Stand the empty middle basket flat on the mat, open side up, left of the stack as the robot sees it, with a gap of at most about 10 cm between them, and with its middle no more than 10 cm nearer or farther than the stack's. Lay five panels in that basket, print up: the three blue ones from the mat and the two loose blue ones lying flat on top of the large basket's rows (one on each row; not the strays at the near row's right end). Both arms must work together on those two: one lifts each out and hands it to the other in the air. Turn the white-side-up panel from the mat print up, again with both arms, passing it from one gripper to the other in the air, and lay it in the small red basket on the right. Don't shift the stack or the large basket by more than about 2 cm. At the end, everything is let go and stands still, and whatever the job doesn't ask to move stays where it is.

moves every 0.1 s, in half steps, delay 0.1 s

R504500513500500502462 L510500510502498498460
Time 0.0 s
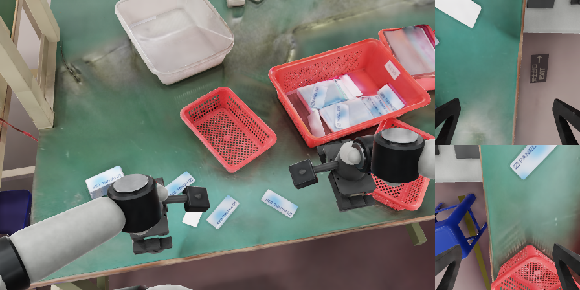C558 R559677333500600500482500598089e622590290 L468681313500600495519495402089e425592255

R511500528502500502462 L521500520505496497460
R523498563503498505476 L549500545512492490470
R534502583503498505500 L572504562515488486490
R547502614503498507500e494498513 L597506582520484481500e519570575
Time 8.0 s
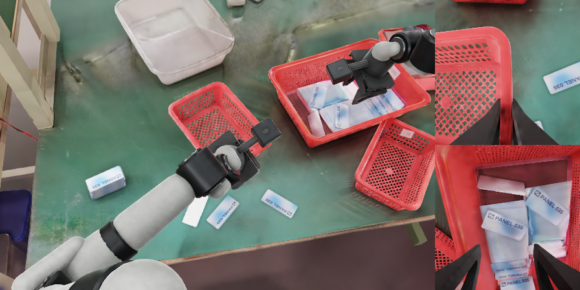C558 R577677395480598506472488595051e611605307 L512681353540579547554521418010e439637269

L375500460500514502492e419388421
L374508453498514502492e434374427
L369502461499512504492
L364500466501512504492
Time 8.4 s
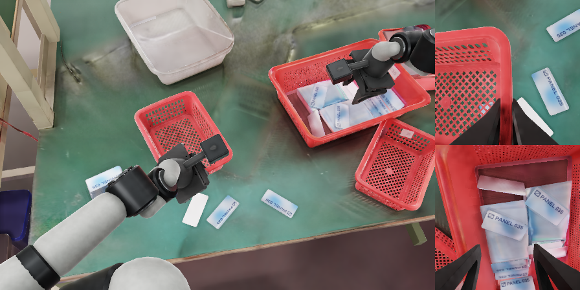C558 R577677395480598506472488595051e611605307 L489682345546578542545521413010e424618254

L369504461499512504492
L374510455497512504492
L375506460500512502492
L375502462500514502492
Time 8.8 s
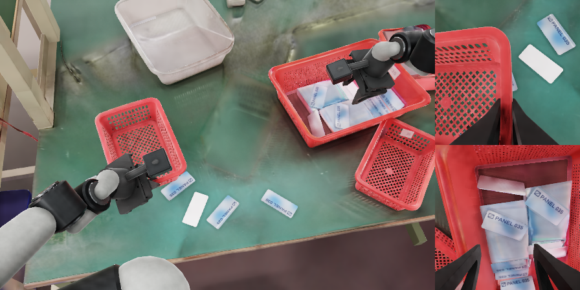C558 R577677395480598506472488595051e611605307 L464682338548579539537522410010e420599245

L375504460498512502492
L379502462500512500492
L381502463500514500492
L383502463500514500492
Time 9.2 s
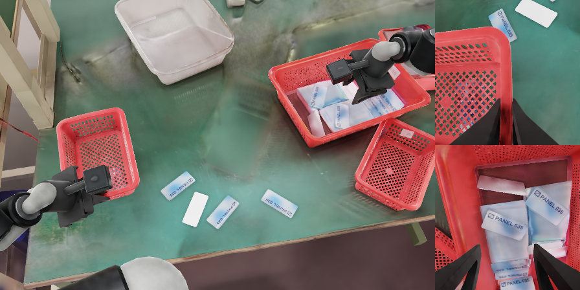C558 R577677395480598506472488595051e611605307 L438683330551579534528522406010e420592243

L390502466500512500492
L396504467500512500492
L421504476500510498492
L436506481501508496492
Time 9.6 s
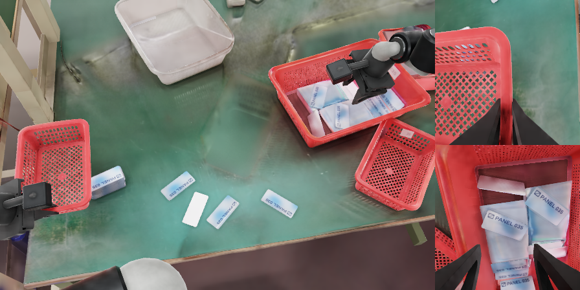C558 R577677395480598506472488595051e611605307 L414683323552580528519521404010e420596244

L465502490503506496492
L480502497
hold
L501496506
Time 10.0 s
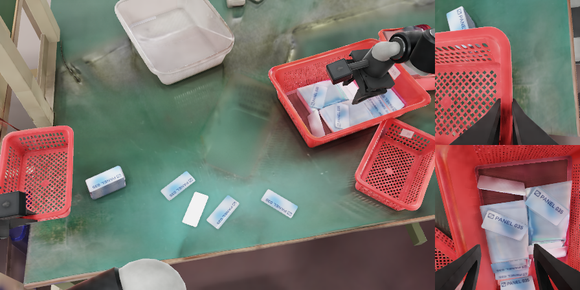C558 R577677395480598506472488595051e611605307 L406684320554580526516521404010e419602244

L505496505
L505496505
L505496505
L505496505
L503496505
L503498505
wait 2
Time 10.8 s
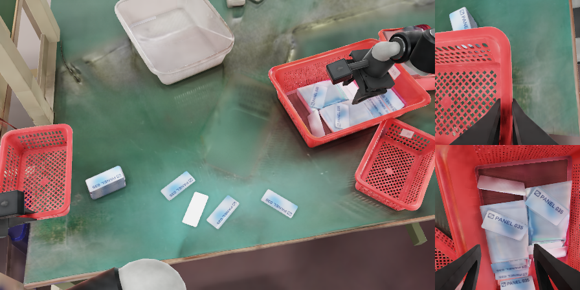C558 R577677395480598506472488595051e611605307 L406683321554579527516522404010e419603245

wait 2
R502500500502494498500 L500514498
R502502502505488497500 L503528496
R505506507509476494500 L503556492
R506510511512466490500 L501578494
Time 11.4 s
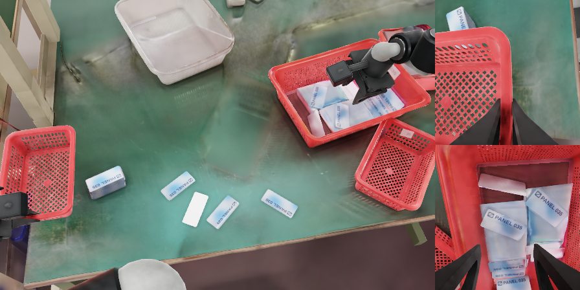C558 R578677396482598507465487593051e611606307 L407687320555579527516522404010e419606245

R505514515517454485500 L503570496
R503516519519444483500 L507554497
R503518519519440483500 L502532500
R503520519519440483500 L498520500
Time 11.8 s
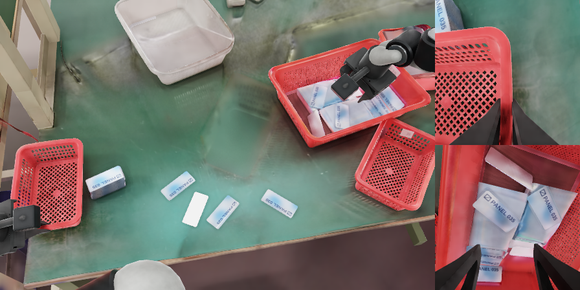C558 R580680399490599513434484573051e608607309 L407699320555579527516522404010e420616246

R499524518519440483500 L500510500
R497526518519440485500 L498504498
R495530515516448489500 L496502497
R494534511514456490500 L496502497
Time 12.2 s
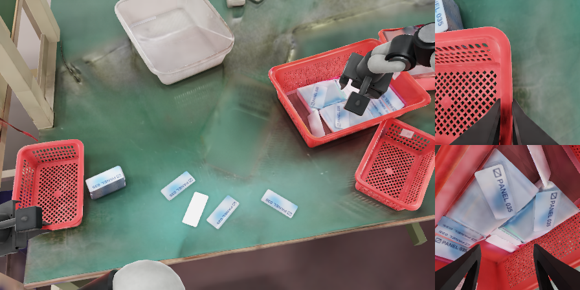C558 R582684403496597524408487537051e603611312 L407700320555579528517522404010e421618246

R493540505509468494500
R491544503505478497500
R494538501502490500500
R490530498
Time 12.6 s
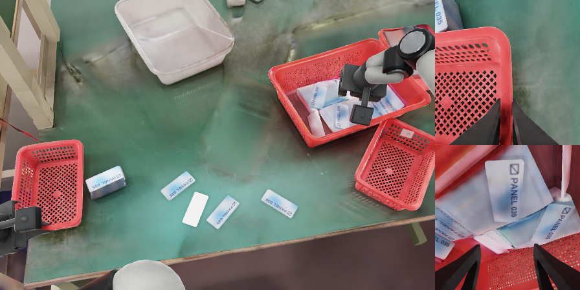C558 R583691404497595530402492517051e599615314 L407700320555579527516522404010e421618246

R490514498
R496504501
R496498501
R496498501
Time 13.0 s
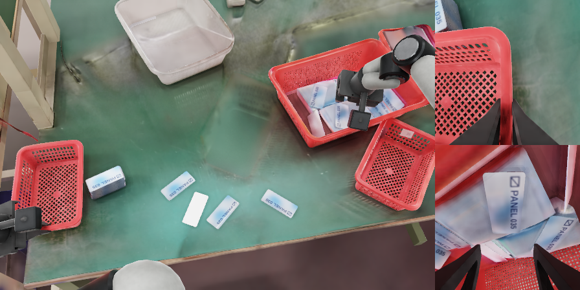C558 R582694404496596529402492516051e598616315 L407700320555579527516522404010e421618246

R496498501
R496500501
R496500501
hold
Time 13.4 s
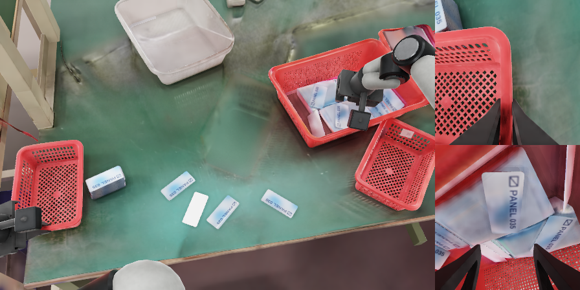C558 R582694404496596529402491516051e598616315 L407700320555579527516522404010e421618246

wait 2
R498502500
R500508500
R500512500
R500516498
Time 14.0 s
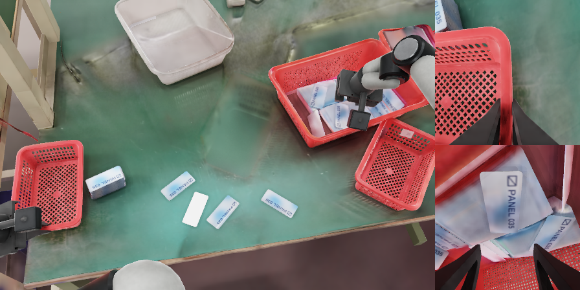C558 R581695404495596529402490516051e597617315 L407700320555579527516522404010e421618246

R500516498500500500500
R502514498
R502514500
R500514500
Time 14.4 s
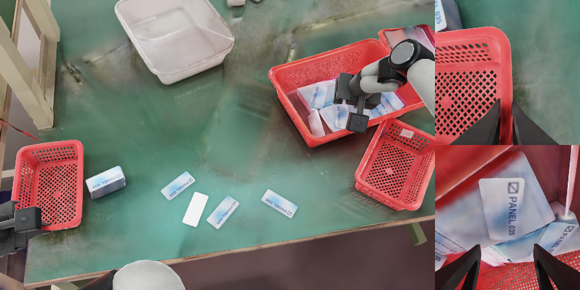C558 R581697404495596529402490515051e597618315 L407700320555579527516522404010e421618246

R500514498
R500514498
R502516498500500500500
R500516500
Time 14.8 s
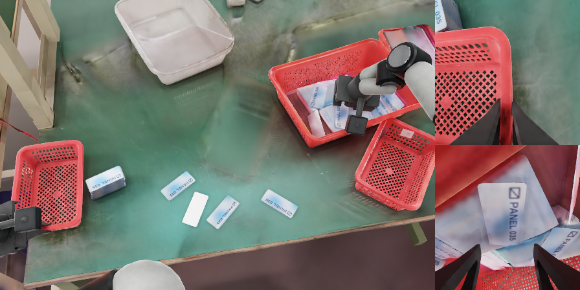C558 R581699404495596529402490515051e596619315 L407700320555579527516522404010e421618246

R500516498
R500512498
R500510500
R502510500
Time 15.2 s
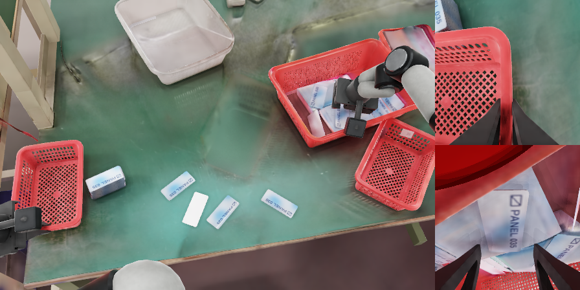C558 R581701404495596529402490515051e595620315 L407700320555579527516522404010e421618246

R500510500
R500508500
R502508498
R502508498
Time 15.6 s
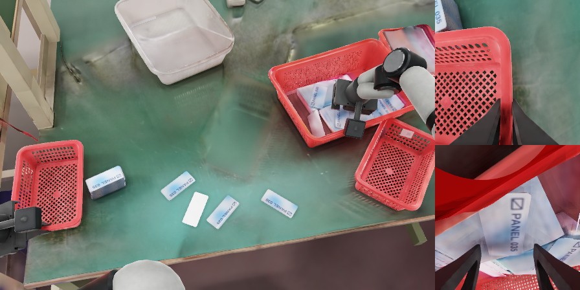C558 R581702404495595529402490515051e594620316 L407700320555579527516522404010e421618246

R502508500
R502508500
R500506500
R500500500
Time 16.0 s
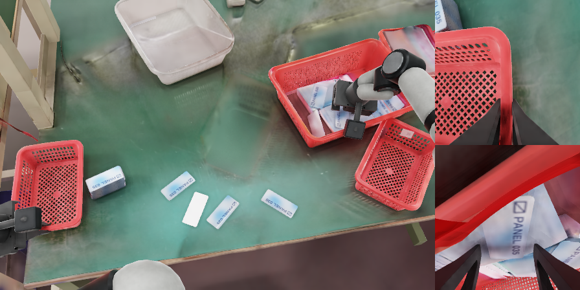C558 R582703404495595529402490515051e593620316 L407700320555579527516522404010e421618246

R500500500
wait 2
R500504500
R500508500
R500508500500498500495
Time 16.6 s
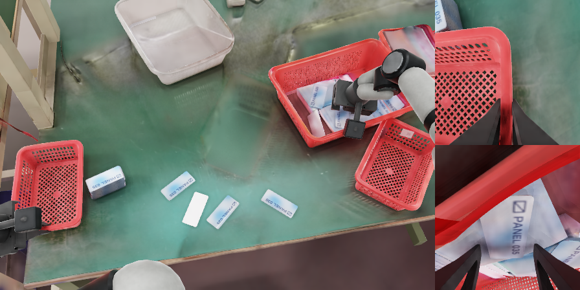C558 R582703404495595530402490515051e593620316 L407700320555579527516522404010e421618246

R500508498500498500495
R501508496
R501506496
R501506496
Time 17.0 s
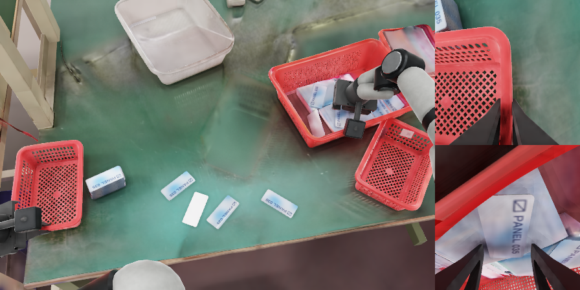C558 R581703404494595530402490514046e592620316 L407700320555579527516522404010e421618246

R503506496
R501506496500502500460
R501506496500502500460
R501506496498500498467
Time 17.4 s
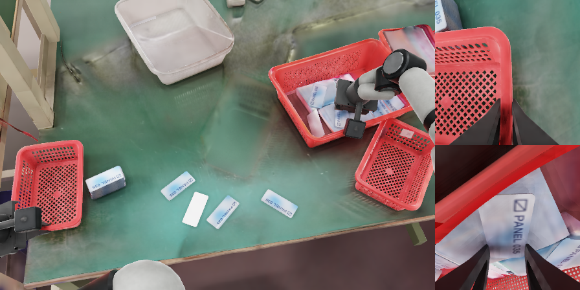C558 R582703404493595530402488516034e593620316 L407700320555579527516522404010e421618246

R503506496499498496467
R498504498498498498467
R498504498
R500504498
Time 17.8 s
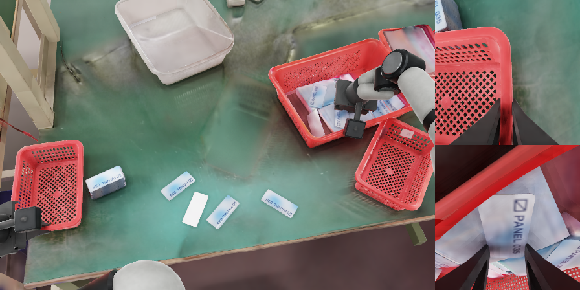C558 R582703404495595530402490515034e592621316 L407700320555579527516522404010e421618246

R500504498
R500504498
R500504498
R500504498
R500504498
R500504498
R500504498
R500504498
R500500498 L500500500500502500528
R500496498 L500500500500502500528
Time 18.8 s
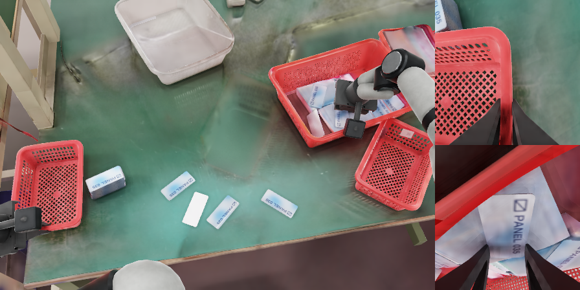C558 R582703404495595530402490515034e592620316 L407700320555579527516522404012e421618246

R500490498 L500498500500500500523
R502488498 L500498502500500500505
R500470502 L494488499
R503452505 L491478496
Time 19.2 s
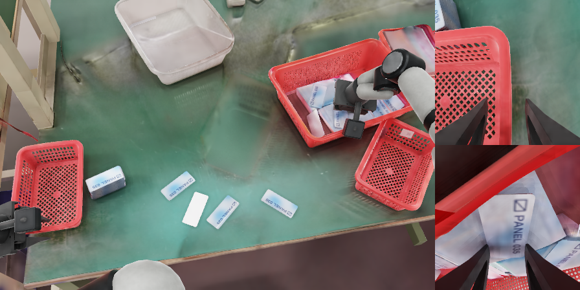C558 R581703404494595529402489515034e593620316 L407701320555579527516522404036e421618246

R503422509 L476452488
R503394515 L465432482
R473382503500512502490 L498426498514504511493
R444388484495522507490 L540430517527506519493
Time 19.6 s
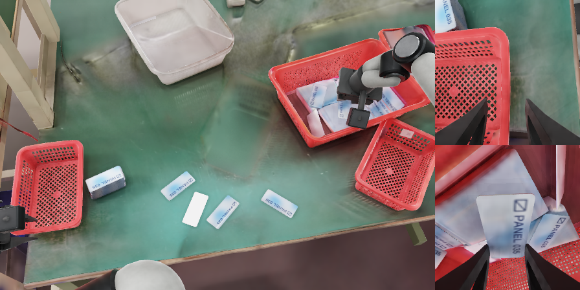C558 R580690404494596528402489517034e598614314 L403692318554579528516523404035e420611245

R418426461490532512490 L590446530535510522500
R409456449485538514490 L602462532538508527500
R403472440483540513490 L617460541541508530500
R399478437483540513490 L618458547543508530500
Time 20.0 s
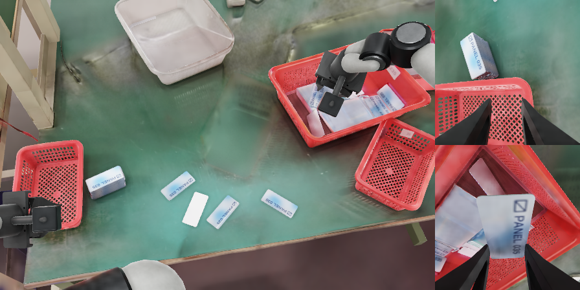C558 R561678396490597522411482541034e606607310 L421683324544578545506548412029e420591242

R393476436483538515490 L618458547544510528500
R393472438483538515490 L620460548544510528500
R393472438483538515490 L626462545544508526500
R391474438485538518490 L628460547544508526500
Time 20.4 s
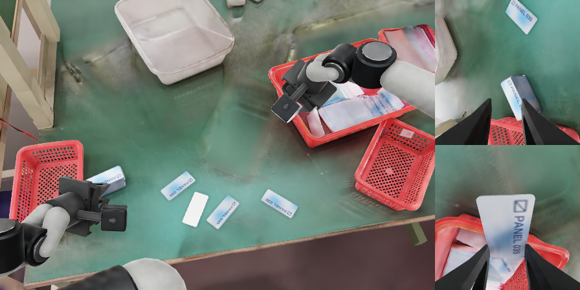C558 R541675384485598514429479568034e607607309 L445676333532569565488571431029e422584241

R393476440485532516490 L628462545544508524500
R404480446485528514490 L632468544543510524500
R423482456488522510490 L633474540541510521500
R434482460490518508490 L634466546541508521500
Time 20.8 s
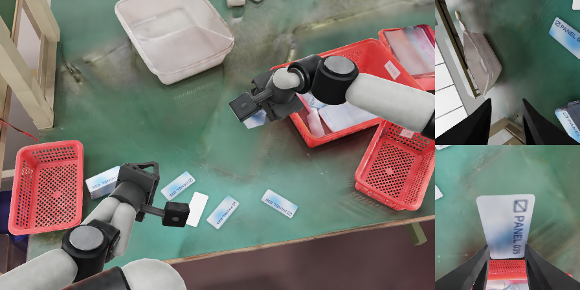C558 R522672374478597509450481585034e602610312 L469670342524552582467584456029e421597242

R456486474495512507490 L627450553543508520500
R471488483497506506490 L618456545540508517500
R485492491 L592476529528506513500e532582546
R493494495 L571488523521502510500e530548550
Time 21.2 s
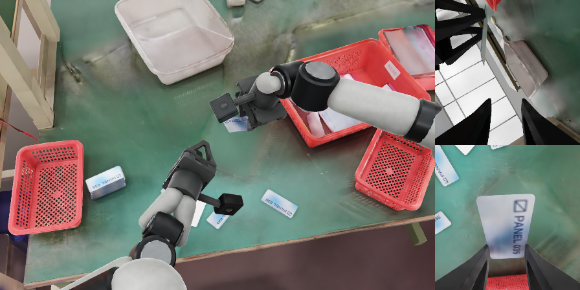C558 R514670370475596507458483589034e599611313 L494663350523532592452586483029e424622247

R496494497 L542476526519502509500
R496494497 L528472523515502505500
R496494497 L513494506506500503500
R496496497 L502504502
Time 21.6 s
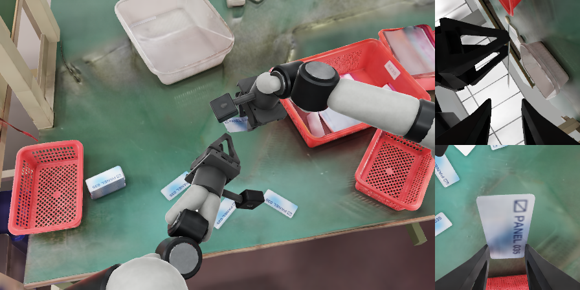C558 R514670369474596507459483589034e599611313 L502661353524523594448585492029e428629253

R498496500 Le501492508
Le499492506
L497498504
L499496504
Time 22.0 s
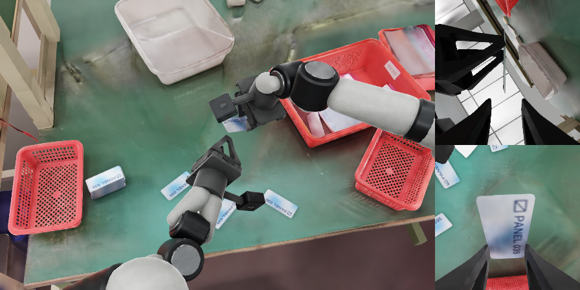C558 R514670369474596507458482589034e598611313 L502661353523523594447584492029e428628253

hold
hold
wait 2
L502502511
L504506521
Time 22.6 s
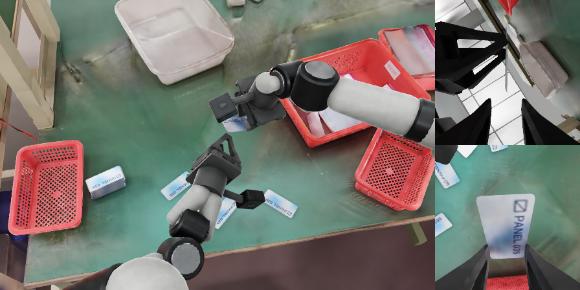C558 R514670369474596507458482589034e598611313 L502661354523523595447585492029e429629254

L509508540
L515508555e519514540
L512506547e516508537
L511496530
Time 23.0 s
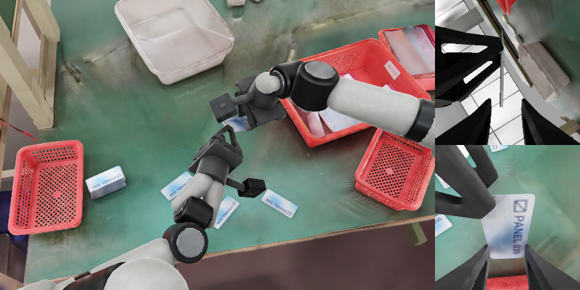C558 R514670369474596507458482589034e598611313 L503664362522523595447584491029e431632259

L506498513500502500472
L501502504500502500472
L500498502502502500485
hold
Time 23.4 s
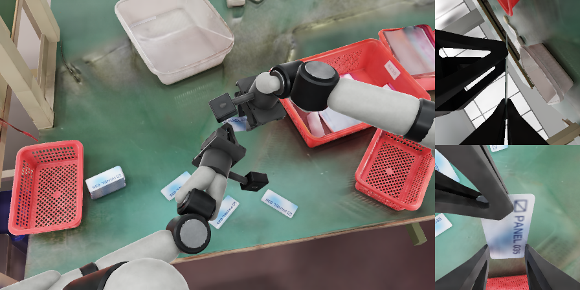C558 R514670369474596507458482589034e598611313 L505663364523523594448585492001e432632261

hold
hold
hold
hold
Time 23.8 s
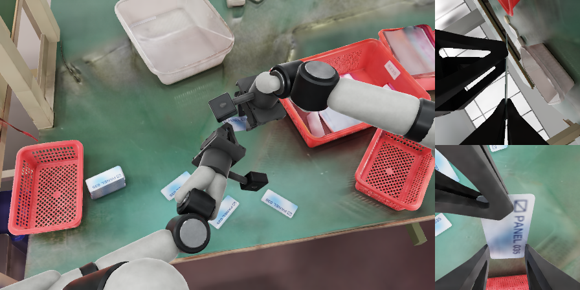C558 R514670369474596507459482589034e598611313 L505663364523523594448585492001e432632261

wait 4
R500500498500500500519
R500500498500500500519
R506492501500498500517
R514482502
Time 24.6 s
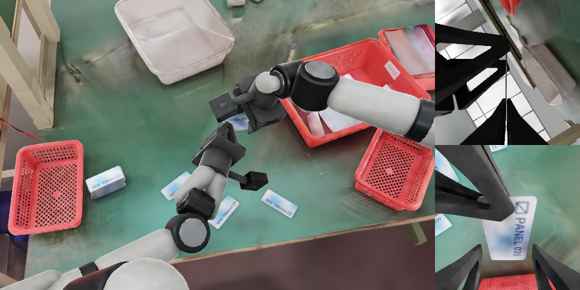C558 R514669369474596507459482589050e599611313 L505663364524522595448585493001e432632261

R544470518503496496500 L496500489
R565460532505492493500 L494496479
R592480565511482484500 L478492451496498499500
R603510585514470476500 L465488433496494497500
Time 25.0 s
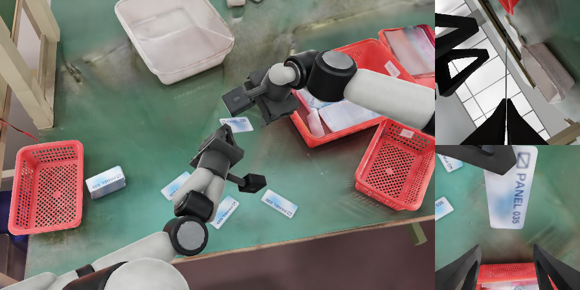C558 R522665373477597507452482586051e602607312 L503662362524523594447585493001e431630259

R615532598515468472500 L417502443489486494500e463424457
R614536591515468472500 L381514461484478489500e465410459
R608530592515468472500 L357512483483472491500
R600532591515466474500 L360508489484474489500
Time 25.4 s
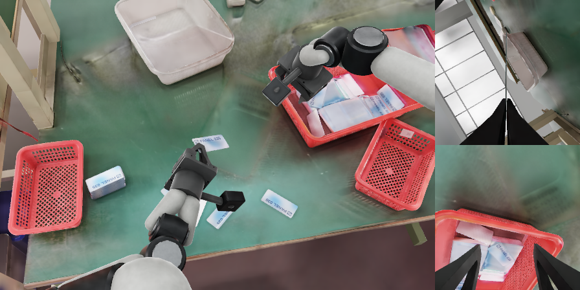C558 R544670391493599515430484569051e602605312 L487664352515530594454587479001e425617251

R594542588516466476500 L362514490482474487500
R588550587516466478500 L360522485478474486500
R559578559509474485500 L363524484478474486500e497422481
R533602534504484491500 L360520485480472488500e503428484
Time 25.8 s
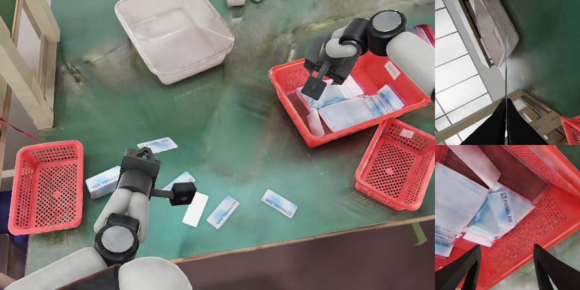C558 R565678410506596526414492550051e593608317 L460666350502541591470587461001e421602245

R498602510500490498500 L355512493482472489500
R482590497 L360504498484474489500
R483558495 L357512491482474489500
R489540494 L358516487480472486500
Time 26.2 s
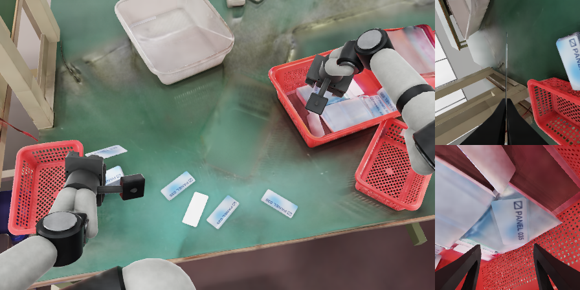C558 R568695413508596528411494545051e582615321 L432670348490554584487583445001e422592243

R492518499 L362520488480472486500
R496508497 L364522490482474487500
R497506495 L385554498484478489500
R500504498 L407584508485482491500
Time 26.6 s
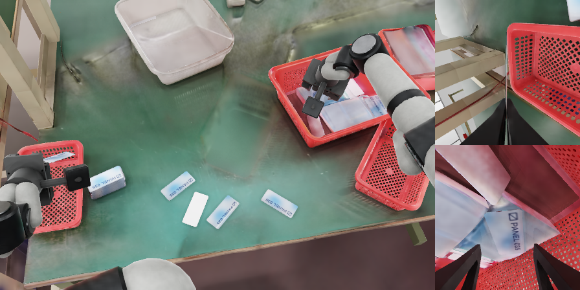C558 R566698413506596528411493545051e579617321 L403673347480564574504576435001e422591243

L465612512490492490500
R504502501 L498616512493498493500
R504502501 L510590512
R502504498 L508568512
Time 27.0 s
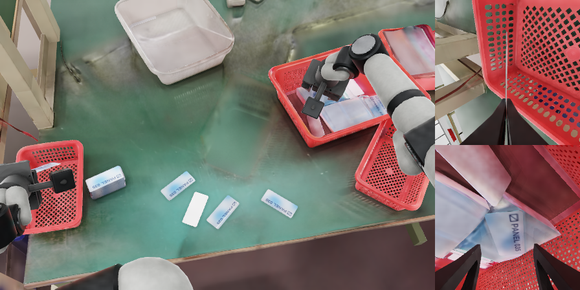C558 R567698413507596528411493545051e579617321 L394691349478569569511572432001e421604249

R497506495 L505544505
L502530500
L504518499
L502508500
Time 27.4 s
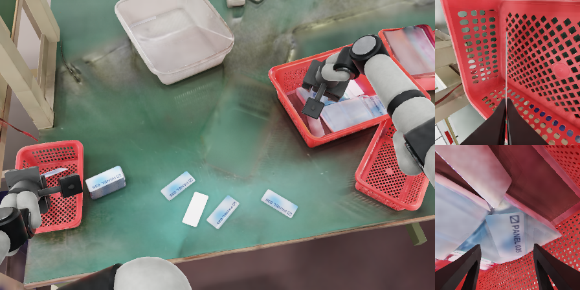C558 R567698413506596528411493545051e579617321 L394699350479569569512572431001e422611251

hold
hold
L502504498
L500504498
L500504498
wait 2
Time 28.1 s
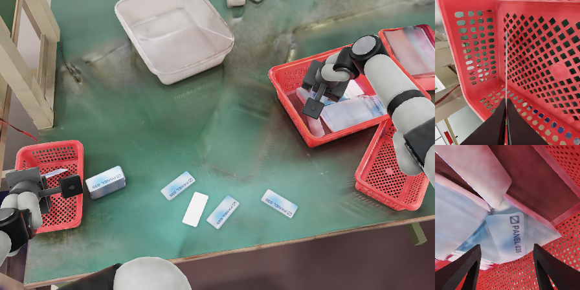C558 R567698413506596528411493545051e579617321 L394700350479569569512572431001e422612251

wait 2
R500504500
R500508500498502502500
R500512498
R495512495
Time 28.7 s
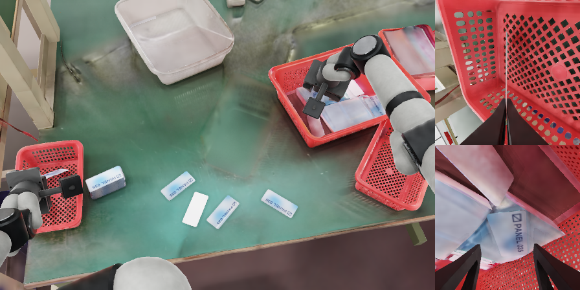C558 R568699413506596528411492546051e578618321 L394700350479569569512572431001e422612251

R495516493498500502500
R501516496
R500514498498502502500
R498510498
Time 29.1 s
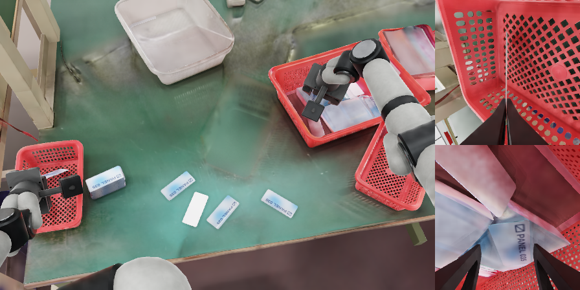C558 R568702412506596526412493547051e577621321 L394700350479569569512572431001e422612251

R490504500
R496504501
R500506500
R498506500
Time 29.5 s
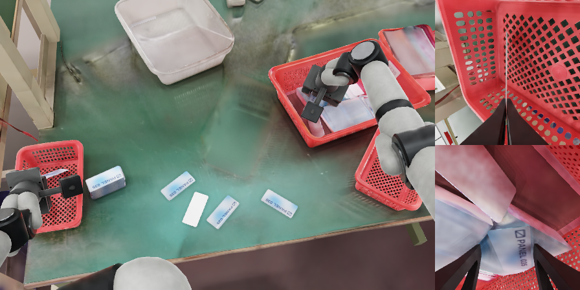C558 R567703412505596526412492547051e575623321 L394700350479569569512572431001e422612251

R498508500
R498508498
R498508498
R500500500
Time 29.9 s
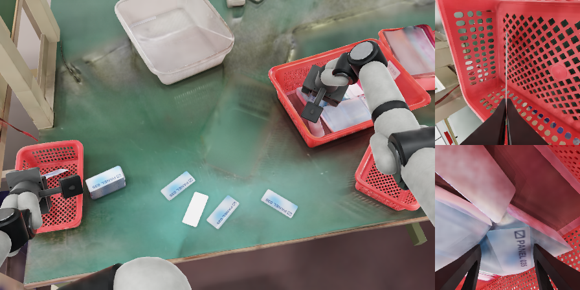C558 R567703412506596526412492547051e574624321 L394700350479569569512572431001e422612251

hold
hold
hold
R500508498
